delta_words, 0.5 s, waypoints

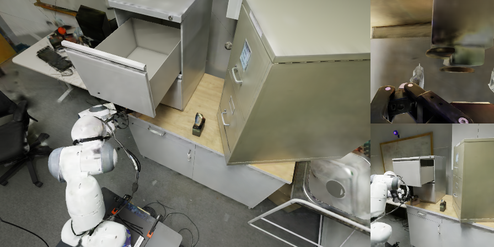R -348 971 846, 62 37 69, -75 2 66, 82. Camera 1104, 0 82 57, 100 0 0

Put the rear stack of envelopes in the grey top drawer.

R right 4 down 8 away 17 tipaway 1 ccw 2 tipleft 1 open 1
